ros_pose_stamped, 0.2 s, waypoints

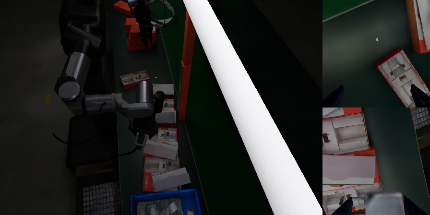R 192 -525 227, -8 1 -100, -95 30 8, 59. L 306 106 250, 19 -17 -97, -38 -92 9, 81. Camera 181 -1111 1177, 10 61 -78, 99 -16 0
right_pose: {position: {x: 0.1917, y: -0.5250, z: 0.2275}, orientation: {x: 0.589, y: -0.807, z: -0.027, w: 0.031}}
right_gripper: {position: 0.0594}
left_pose: {position: {x: 0.3059, y: 0.1057, z: 0.2502}, orientation: {x: 0.974, y: -0.185, z: 0.112, w: 0.068}}
left_gripper: {position: 0.0806}

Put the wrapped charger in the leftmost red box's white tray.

right_pose: {position: {x: 0.2062, y: -0.4622, z: 0.2304}, orientation: {x: 0.597, y: -0.800, z: -0.057, w: 0.003}}
right_gripper: {position: 0.0398}
left_pose: {position: {x: 0.3015, y: 0.0976, z: 0.2511}, orientation: {x: 0.973, y: -0.192, z: 0.101, w: 0.080}}
left_gripper: {position: 0.0787}
